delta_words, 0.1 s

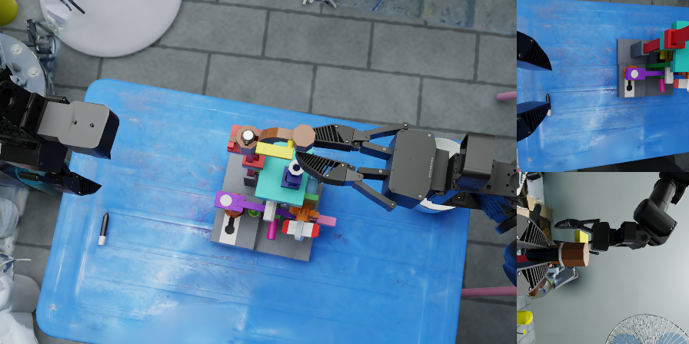R 58 797 194, -98 1 20, 20 1 98, 14. L -213 885 190, 31 94 -13, -25 -5 -97, 35. Camera 1089, 0 98 21, 100 0 0

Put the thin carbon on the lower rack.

R right 0 tipaway 0 close 14 L left 26 down 30 away 35 tipnear 8 ccw 15 tipleft 5 open 1
